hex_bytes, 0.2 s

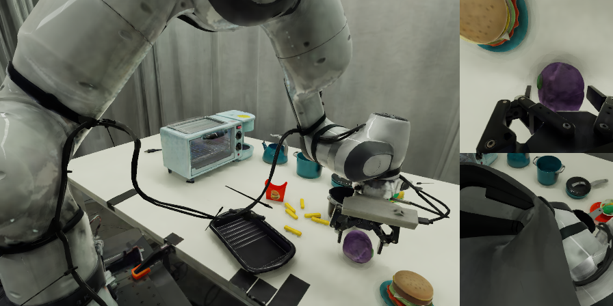R 328 468 522, -1 100 0, -91 -1 42, 88. Camera 496, 0 37 93, 100 0 0

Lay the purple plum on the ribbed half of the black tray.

8047FB800800800800013
